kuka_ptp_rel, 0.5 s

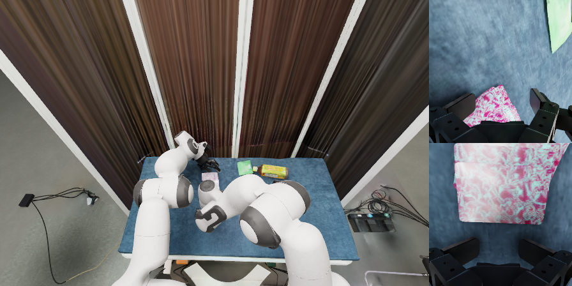R joints 31 32 8 -127 -8 157 -1, 404 95 -7, -4 0 -100, 2 -100 0, 54. L joints 0 60 -5 -70 -36 112 -8, 686 81 24, -22 -59 -77, -28 -72 63, 70. Camera -62 28 1162, 65 4 -76, 4 -100 -2

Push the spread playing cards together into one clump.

R: PTP_REL {A1 -2.13, A2 1.01, A3 1.14, A4 2.66, A5 1.10, A6 -2.30, A7 -2.40}
R: GRIP(53.8)
